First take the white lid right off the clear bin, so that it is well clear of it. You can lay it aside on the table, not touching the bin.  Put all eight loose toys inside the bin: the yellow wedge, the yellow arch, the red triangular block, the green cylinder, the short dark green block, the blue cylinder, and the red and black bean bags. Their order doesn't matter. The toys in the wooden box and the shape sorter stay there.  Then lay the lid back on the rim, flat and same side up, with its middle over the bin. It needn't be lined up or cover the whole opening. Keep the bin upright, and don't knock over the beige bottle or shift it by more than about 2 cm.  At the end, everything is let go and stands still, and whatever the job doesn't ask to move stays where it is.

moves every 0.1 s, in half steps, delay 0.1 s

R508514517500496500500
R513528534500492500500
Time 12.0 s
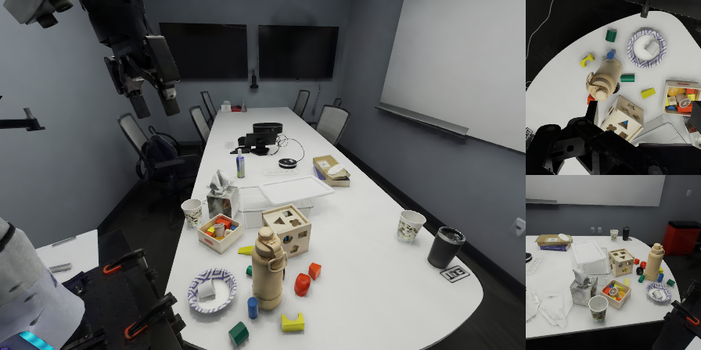C528 R454523342519598498418517555088e348474270

R531556570499484499500
R542578599499478499500
R552600621496472498500
R559610634494468500500
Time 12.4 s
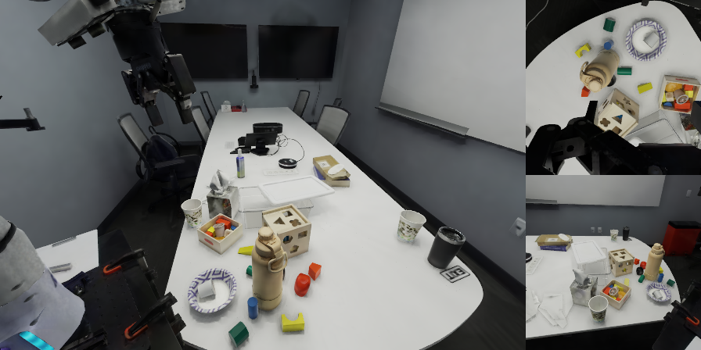C528 R457530351520598499415518549088e354470273

R565616640493466498500
R568616643492466500500
R569614642492466497500
R573610643492466497500
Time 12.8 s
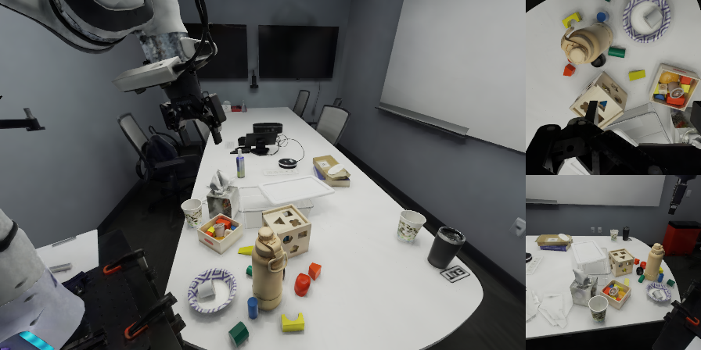C528 R464547371520598502408518535088e370459285

R577606645490466496500
R580606648490464496500
R581608652490464496500
R583610653492464497500
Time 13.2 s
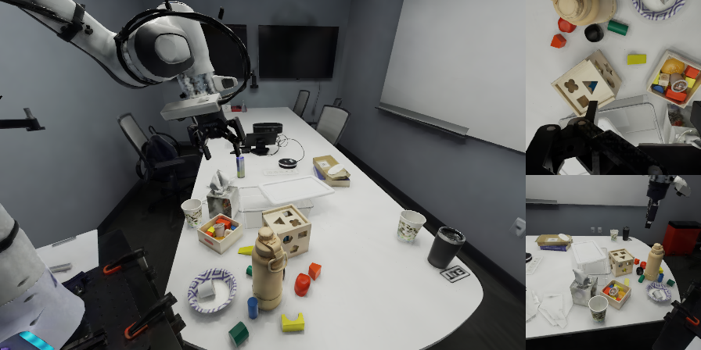C528 R472563391521598502404520519088e387454305

R583612656493464496500
R583614656493464496500
R581614657492466494500
R581614657493466493500
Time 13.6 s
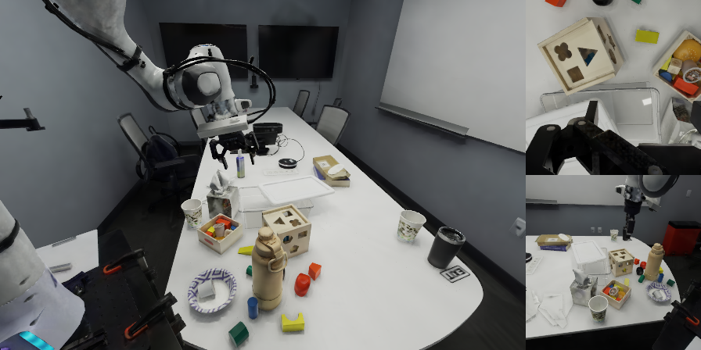C528 R481579411521598503402521502088e403458328

R581614660493464493500
R581616660494464494500
R583614659494464494500
R581612657496466493500
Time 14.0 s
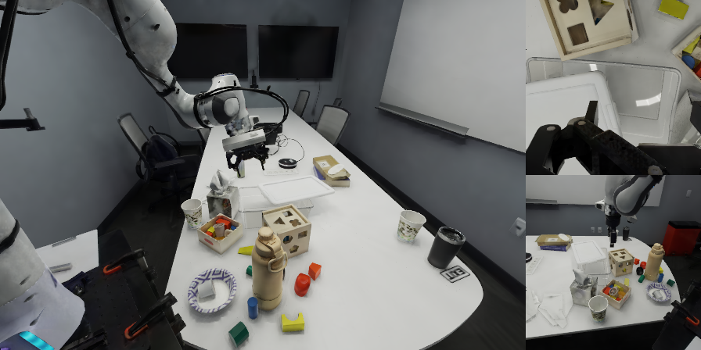C528 R489596431523597503404523485088e416470348

R577602647496468493500
R571594635497472494500
R561578613497476494500
R554564595496480496500
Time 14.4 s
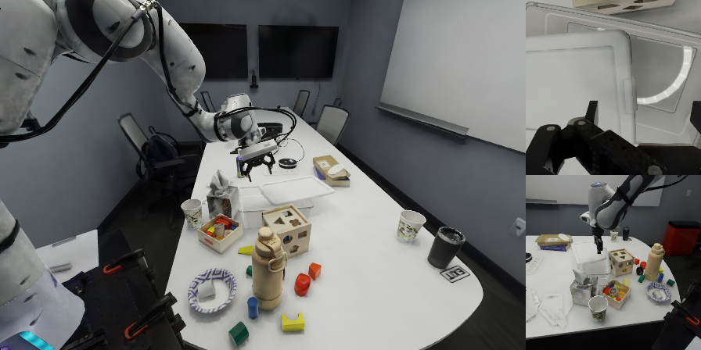C528 R497611450524597506408525471088e426487362

R544544572496484496500
R536530555497488497500
R526514536497492497500
R519504523496494498500
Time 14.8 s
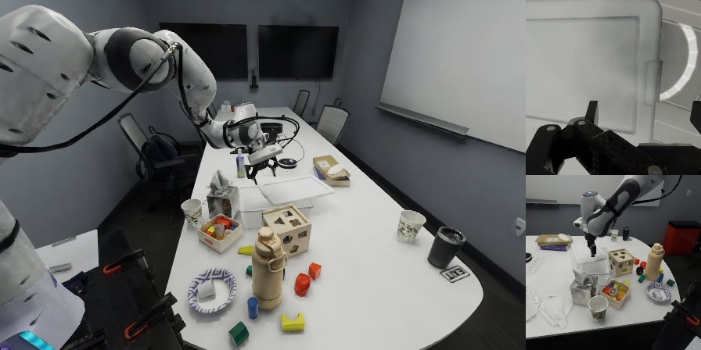C528 R502619459525597507410526465088e429499368

R514498512
R510496507
R508496506
R507498504
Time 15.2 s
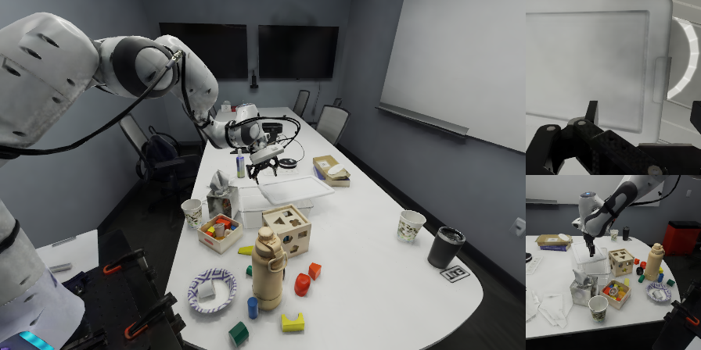C528 R503619461525597506411526463088e430502369

R506500503
R504502502
hold
hold
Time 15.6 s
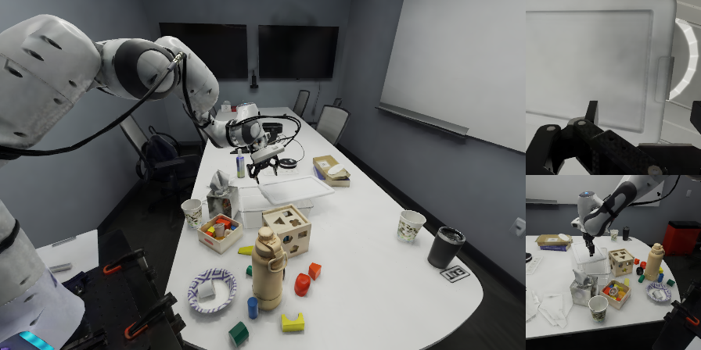C528 R504619462526597506411526462088e430502369

hold
hold
hold
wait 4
R495516489501502499460
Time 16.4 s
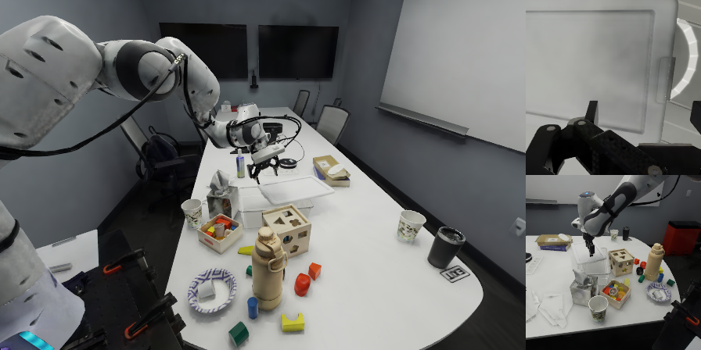C528 R504619462525597506411526462088e431503369

R491534479503502500460
R488554473504502499462
R488568473504502499473
R493562479506502497483
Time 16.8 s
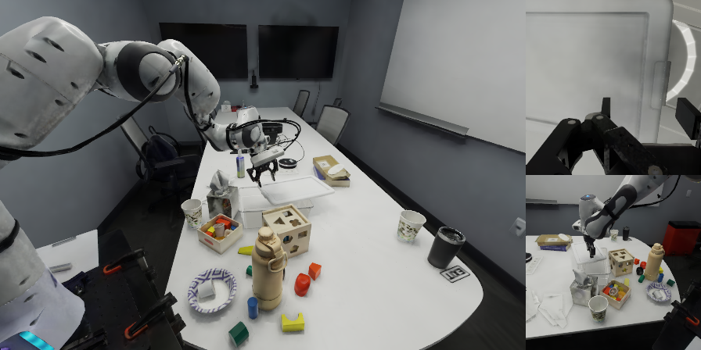C528 R503623460525597506411525461061e431504369

R497550486506504497493
R500534492504504496500
R503524494504504496500
R504518496504504496500
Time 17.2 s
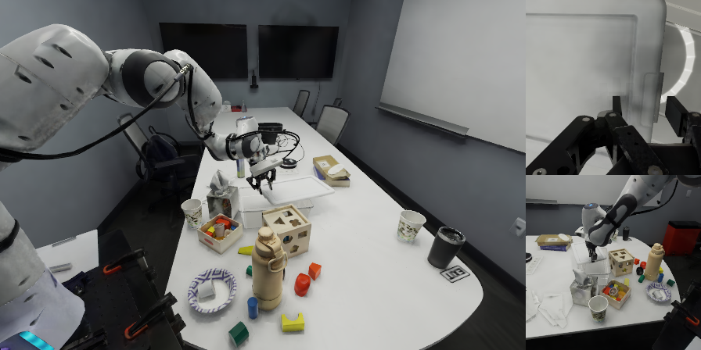C528 R502631458524597506411524461048e432507370

R504518499504504496500
R506512497504506496500
R504508499504506496500
R507504499504506496500
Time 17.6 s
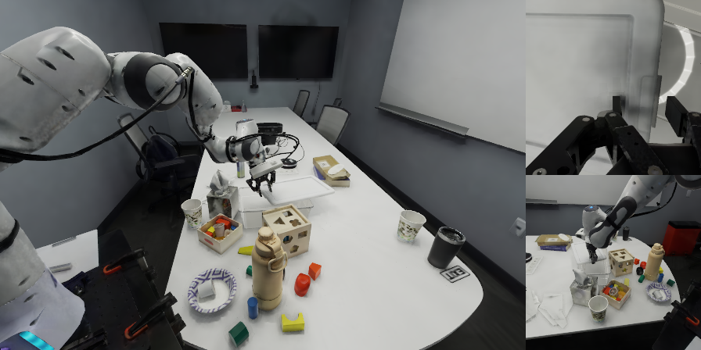C528 R501633458524597506411524461048e433508370

R506502500504504496500
R506502500504504496500
R506502500504504496500
R504502499503504497500
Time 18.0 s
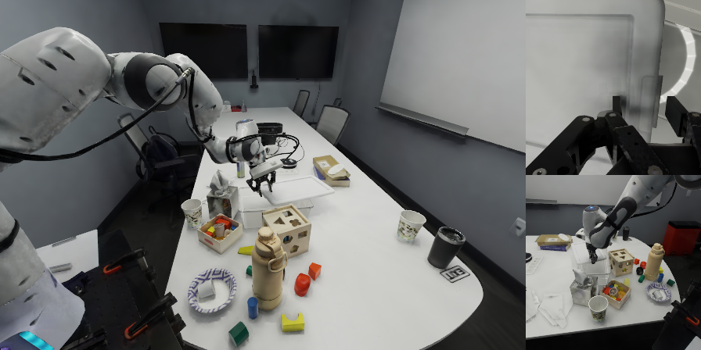C528 R502633458524597507411525462048e433508370

R500502497
R497502497
R496500498
hold
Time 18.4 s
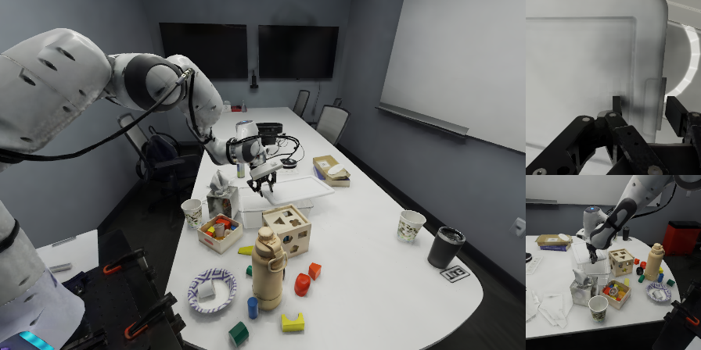C528 R502634458525596507411526463048e433508370

hold
hold
R500498497
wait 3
R499498499500500500460
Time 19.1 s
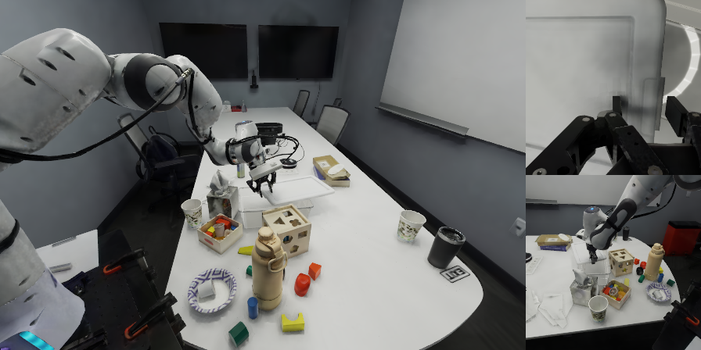C528 R502634458526596507411527463048e432508371

R499498499500500500460
R499498499500500500460
R499498499500500500465
R499484499500500500471
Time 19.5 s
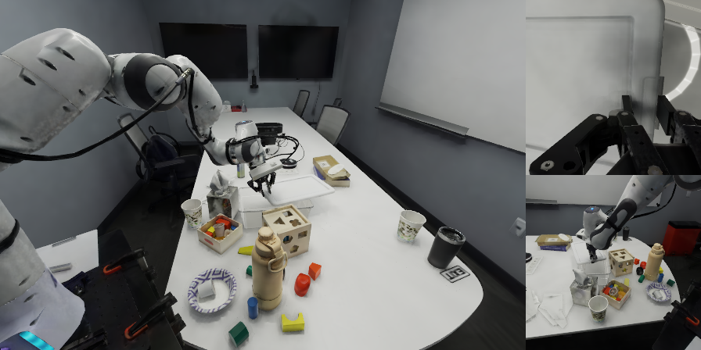C528 R502634458526596507411527463030e432508371

R499468499500500500471
R499438499500500500471
R499412499
R497404497
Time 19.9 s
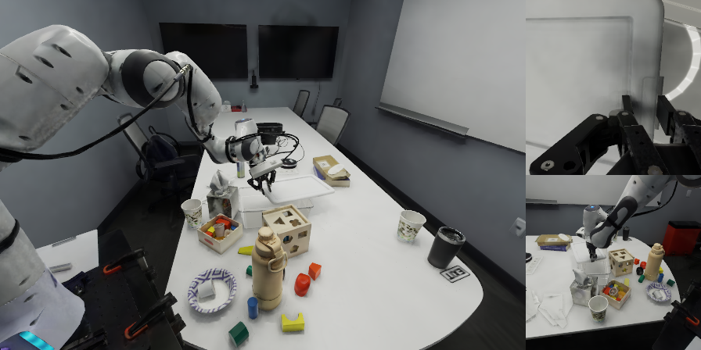C528 R503630458526596508411528464030e432506370

R495404491
R490426490
R487446493496498504490
R487470493496498504490
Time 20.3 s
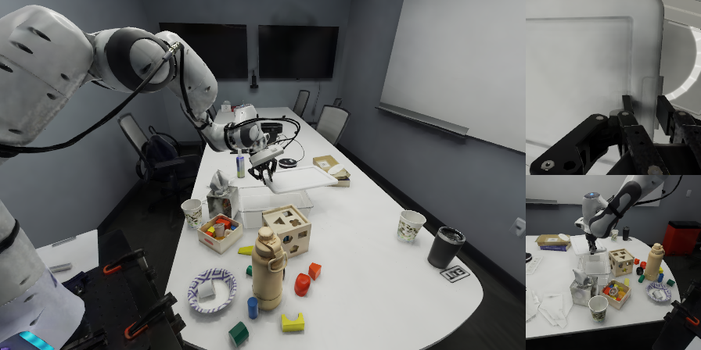C528 R504618458528596508411529465029e430498367

R487486495497496506490
R490496496497496506490
R492498497498496504490
R494496500
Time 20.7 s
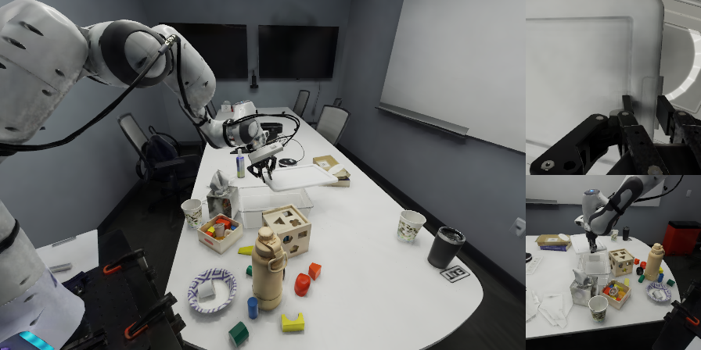C528 R503616458528596508411529465029e429496366

R496492501
R496492501
R497494500
R499496499
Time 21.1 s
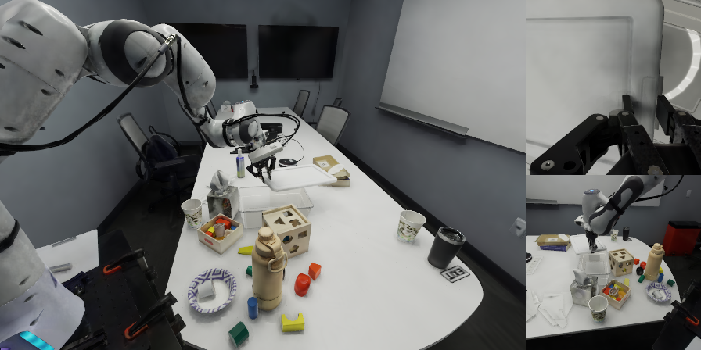C528 R502615458527596508411528463029e429496366

hold
hold
hold
hold
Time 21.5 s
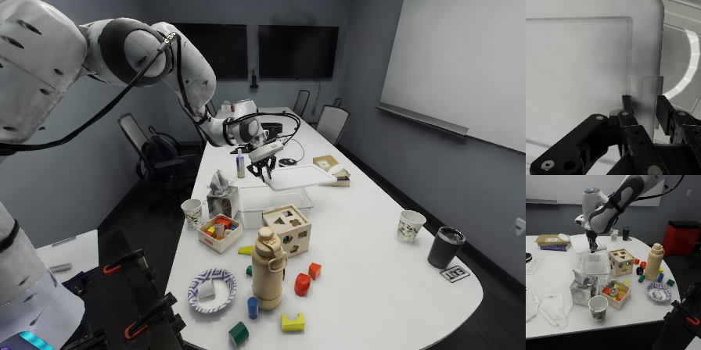C528 R502615457526596508411527463029e430496366

hold
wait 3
R512502483
R523502464500496500490
R547500425500492500490
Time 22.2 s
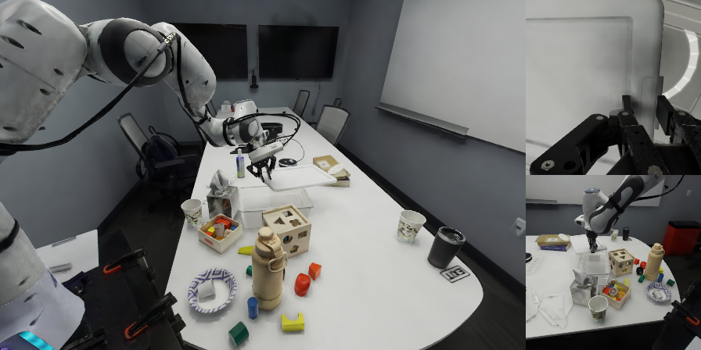C528 R502615457526596507411526463029e430495365

R566498393501488499490
R579496366503484500490
R583494349506482500490
R580492343506480500490
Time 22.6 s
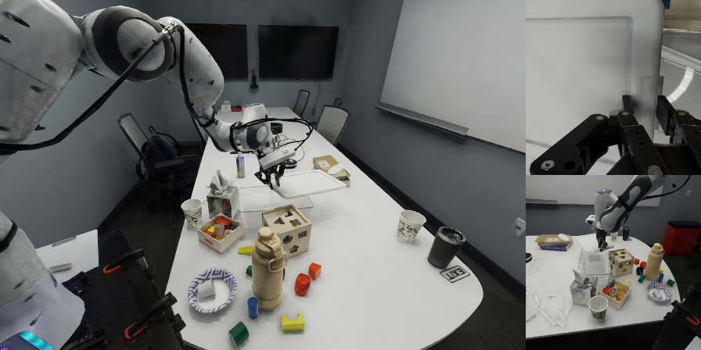C528 R513616441525597507413526457029e435492359

R578492345506478500490
R576490348506478500490
R574490352507478499490
R577490355507480499490
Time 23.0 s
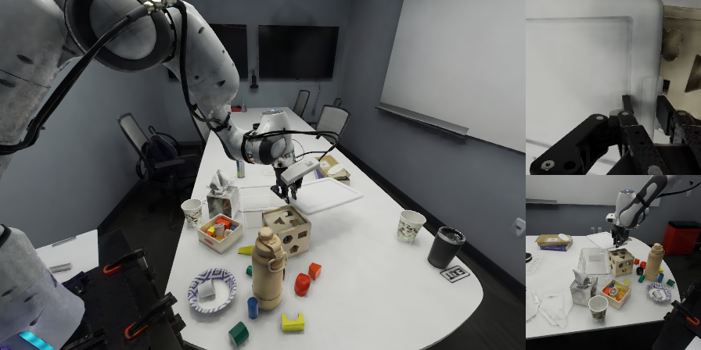C528 R527616416523597510418525449029e442488345

R578492356509480497490
R581494356507480496490
R582494358507480496490
R585494358507480496490
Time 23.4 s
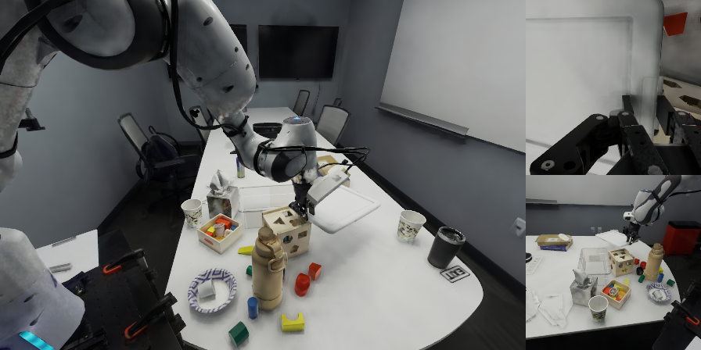C528 R539616392521597514423525441029e448486330

R588496361507480496490
R591504361507480496490
R594512361507480499490
R596536369507482499490
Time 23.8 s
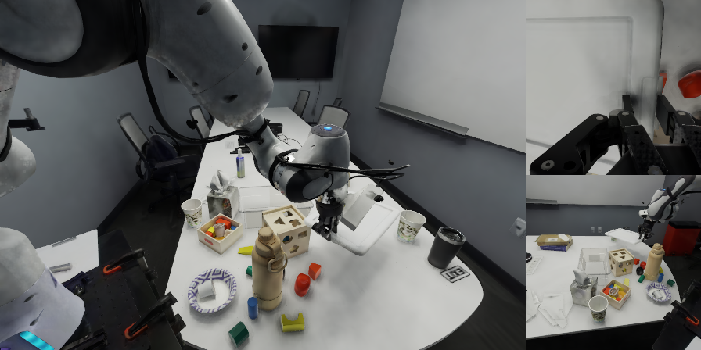C528 R551615365521596517431527433029e453488313

R603556376507482499490
R596594400507486499490
R587626420507488499490
R570654452507492499490
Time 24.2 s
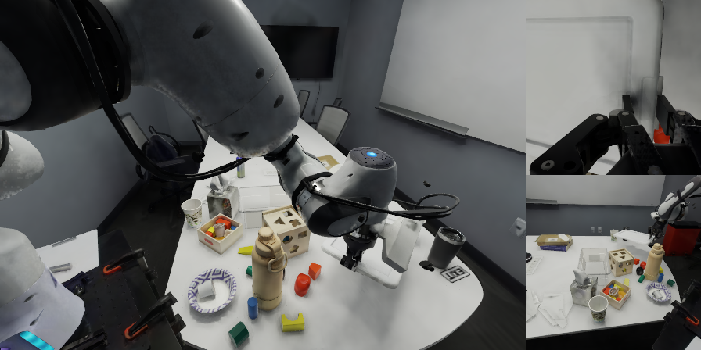C528 R561621346519596520437527428029e457495303

R557668473507496499490
R547660491504498496490
R544646497503500494490
R542620498500502492490
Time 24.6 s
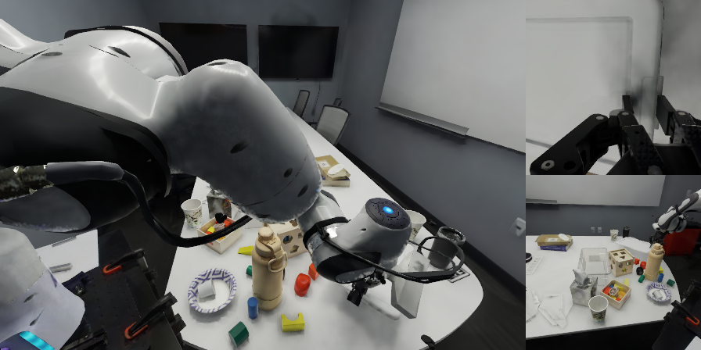C528 R564642342516596524438528427029e464511299

R541600497497502491490
R538576497497502491490
R536560494496500493490
R533548494496500493490
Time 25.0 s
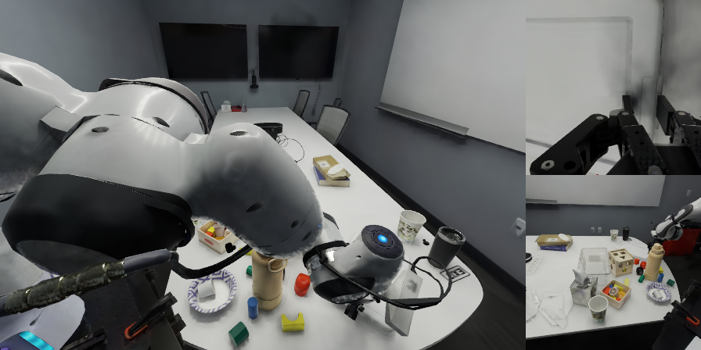C528 R565655342516595525438529427029e467522299

R530544491495500491490
R526536489496502493490
R524530491494502494490
R521524491494502494490
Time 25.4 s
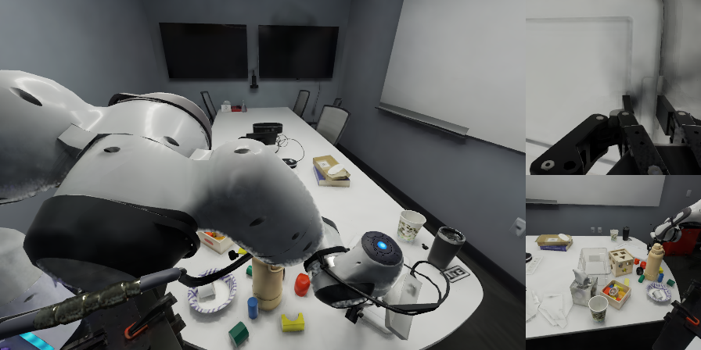C528 R566658342516595525438530427029e468526300

R521522491494500494490
R519522491494500494490
R519522491494502494490
R516520490496502496490
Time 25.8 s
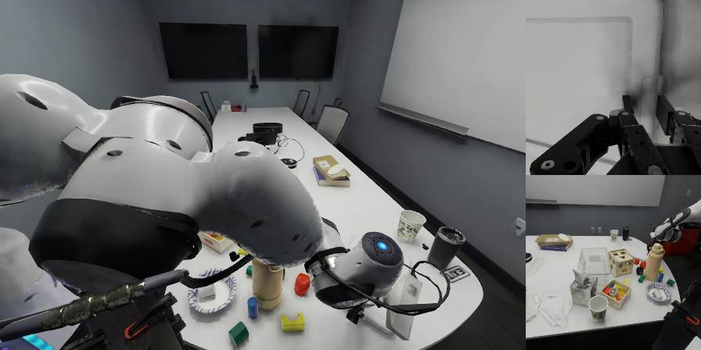C528 R567659342517595525439530427029e468527300

R511516495
R506510497
R500506497
hold
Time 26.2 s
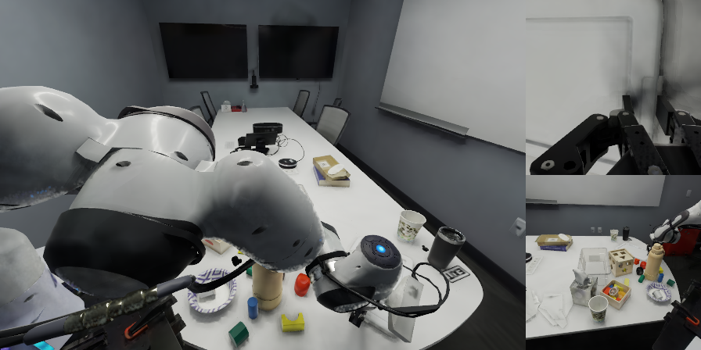C528 R569661342519595523440530426029e468530301

R496498498
R496498498
R496498498
R496498498
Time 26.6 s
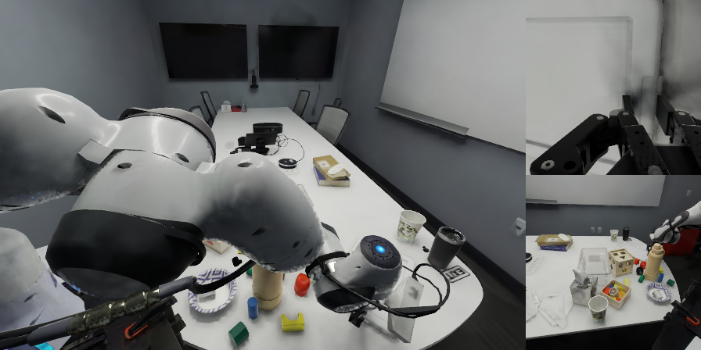C528 R569661342519595523439530427029e468530301

R496498498
R496498498
R496498498
R496498498
R496498498500500500518
R496498498500500500518
R496496498500500500518
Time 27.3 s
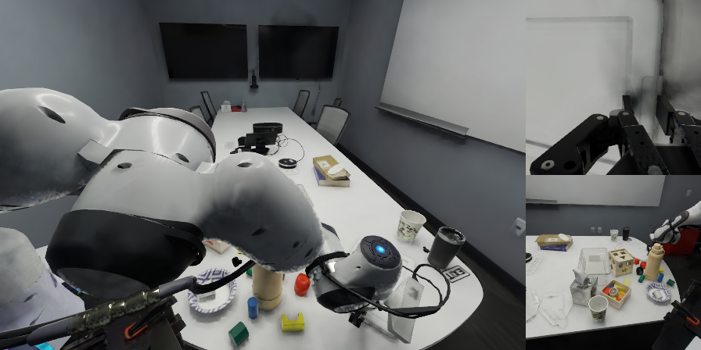C528 R569661341519595523439530427032e468530301

R496496501500498500510
R496496504
R496496504
R496494504
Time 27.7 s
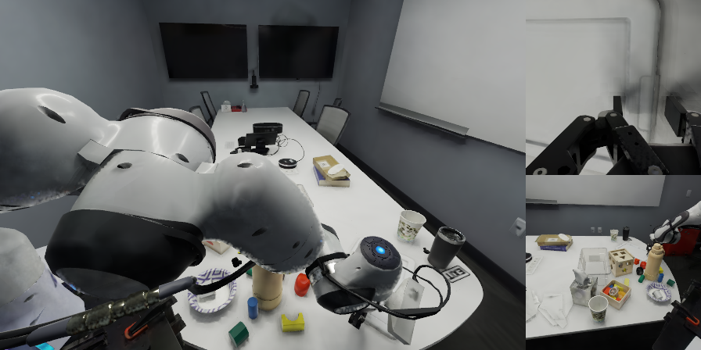C528 R569662341519595523438530427046e468530301

R498494504
R500494503
R500494503
hold
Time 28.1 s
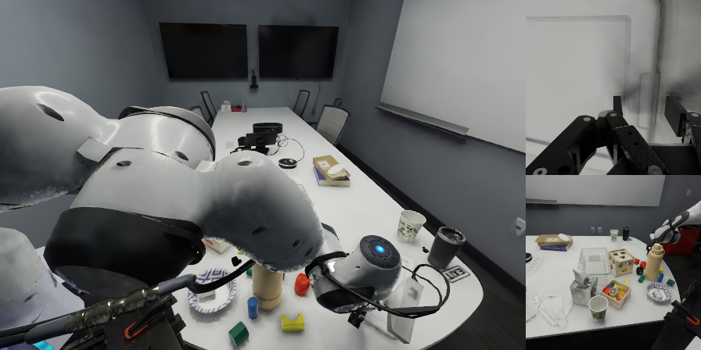C528 R569661341519595523439530427046e468530301

hold
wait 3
R501486501500502500500
R500470503501504501500
R493456513500516506500
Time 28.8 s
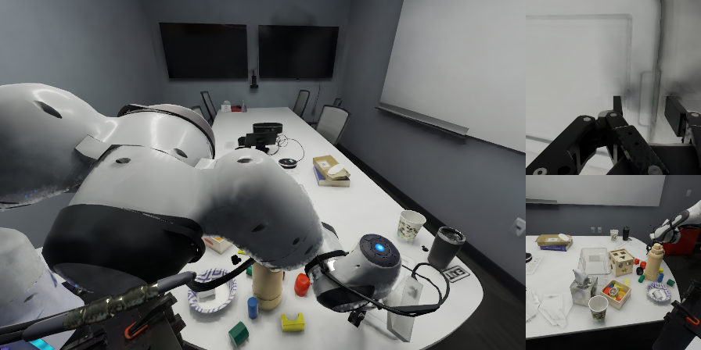C528 R569660341519595523439530427046e468529301

R484446521500528511500
R467446537498550521500
R452448551495568530500
R441458559491584534500
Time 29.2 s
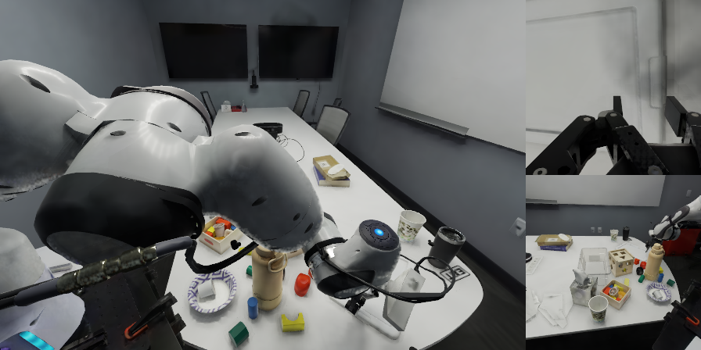C528 R567654345518596521428528436046e467523304

R438462565486592535500
R438470565485596534500
R439474564482598531500
R443480562481600526500
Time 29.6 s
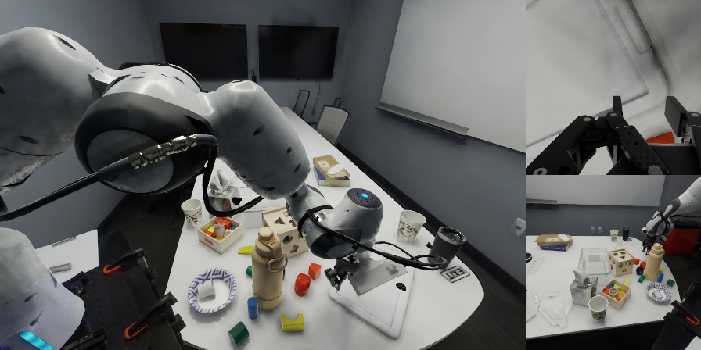C528 R559649356508599511405511472046e465514319

R445486561481600524500
R449488565480598519500
R453490567477596516500
R462490564477588514500
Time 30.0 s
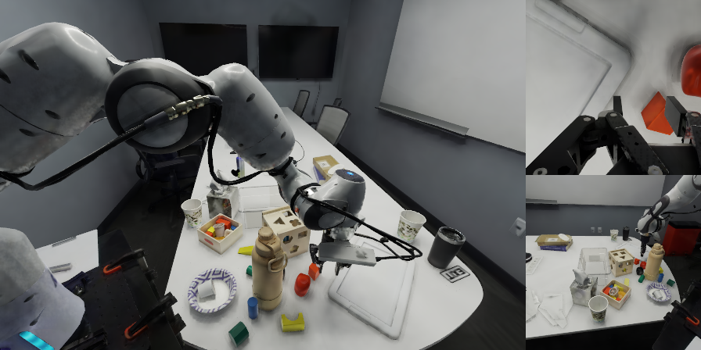C528 R549647365498600499402499520046e461511332

R470492564477580511500
R479494556481566507500
R489500549484556504500
R496506540489542503500
